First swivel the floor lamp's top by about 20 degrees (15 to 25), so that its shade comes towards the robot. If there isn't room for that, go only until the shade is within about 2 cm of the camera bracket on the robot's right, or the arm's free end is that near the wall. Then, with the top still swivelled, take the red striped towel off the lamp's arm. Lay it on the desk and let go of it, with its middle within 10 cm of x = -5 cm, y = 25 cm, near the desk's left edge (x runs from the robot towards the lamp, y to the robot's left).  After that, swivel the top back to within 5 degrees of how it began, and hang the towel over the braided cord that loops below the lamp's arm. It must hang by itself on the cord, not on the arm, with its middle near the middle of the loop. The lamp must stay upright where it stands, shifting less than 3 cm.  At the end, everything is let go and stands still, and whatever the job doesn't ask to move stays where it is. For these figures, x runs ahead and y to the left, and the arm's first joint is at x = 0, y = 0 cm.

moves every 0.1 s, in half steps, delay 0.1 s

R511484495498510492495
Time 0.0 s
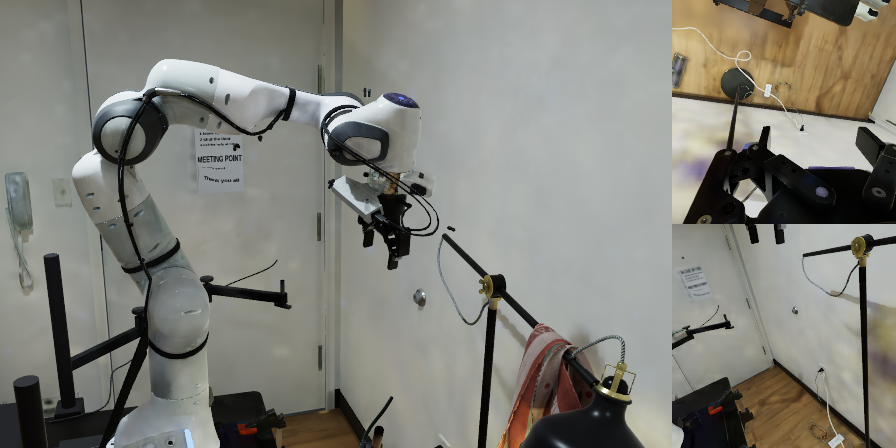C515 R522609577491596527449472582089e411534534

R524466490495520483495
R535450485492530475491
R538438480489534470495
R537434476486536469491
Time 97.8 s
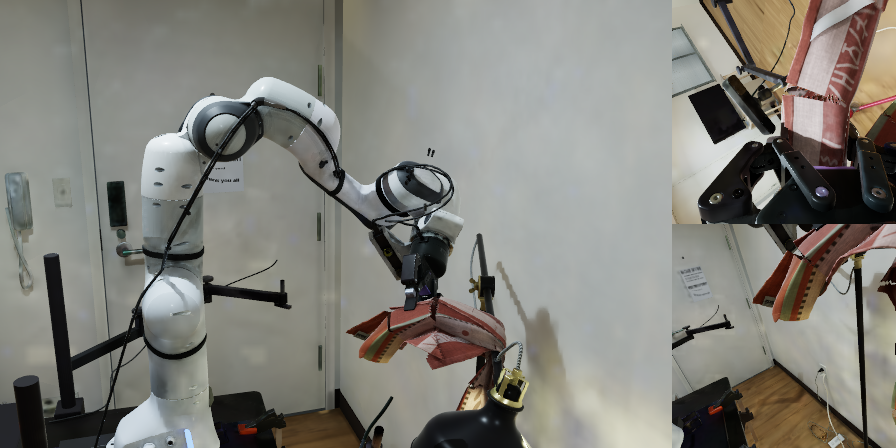C515 R536619522477553419547580539055e447536549

R490480501502506512490
R490476501501506510490
R490478501500506508490
R492484500501504504490
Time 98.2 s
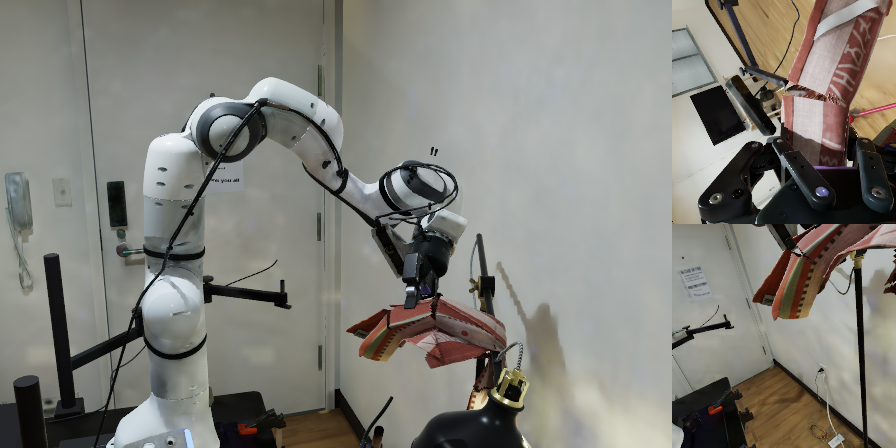C515 R536618522474553419544581539055e448537550

R494492500
R498498499
hold
hold
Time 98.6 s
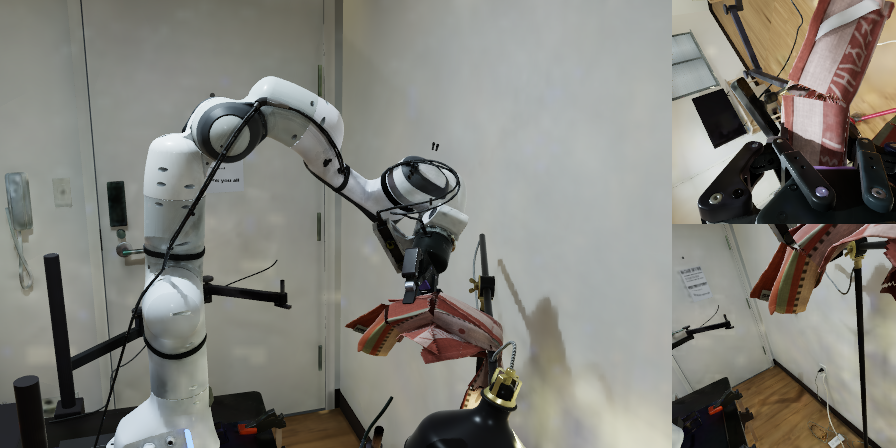C515 R535617523472553420543582539055e448537550

hold
hold
hold
hold
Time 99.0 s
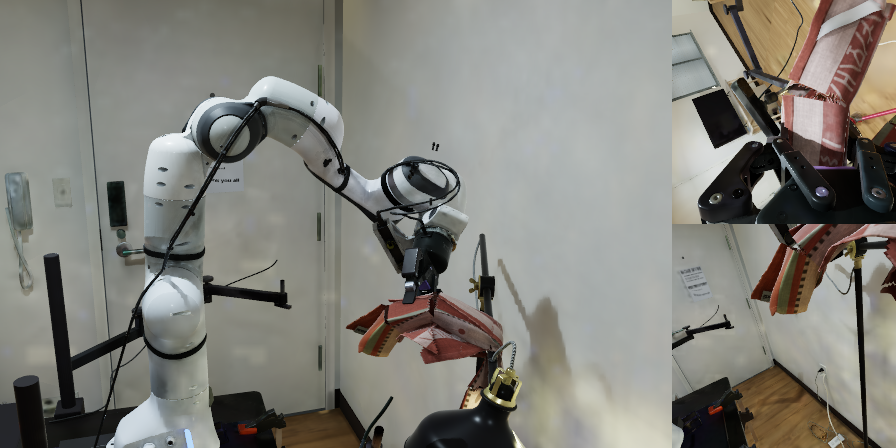C515 R535617522471553420543582538055e448537550

hold
hold
hold
hold
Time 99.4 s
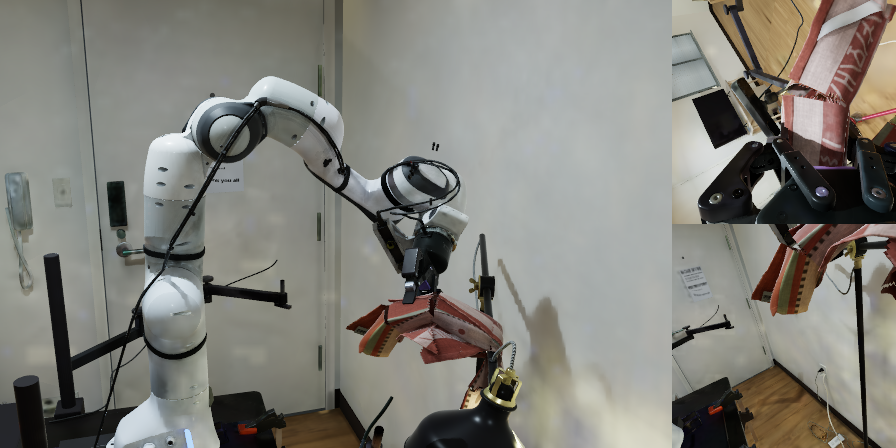C515 R535616522471553420543582538055e448537550

hold
R504488499
R508476498
R514464498
R518452497
R520446496
R519442494
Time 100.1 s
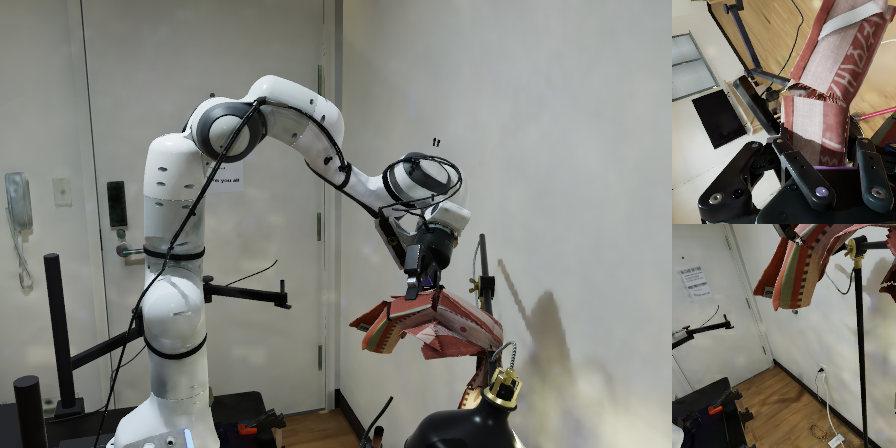C515 R536614522472553420544581539055e448537550

R513454496
R509466495
R505476496
R503480495
